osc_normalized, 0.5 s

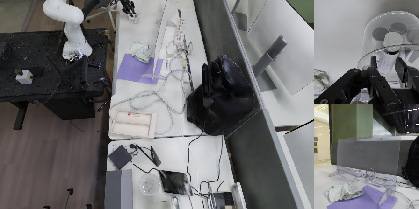R 393 415 68, 47 -37 -80, 60 80 -2, 35. Camera 507 -1047 1150, 3 45 -89, 100 -7 0

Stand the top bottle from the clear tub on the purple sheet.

[0.002, 0.001, -0.003, 0.002, -0.001, 0.005, 0.21]
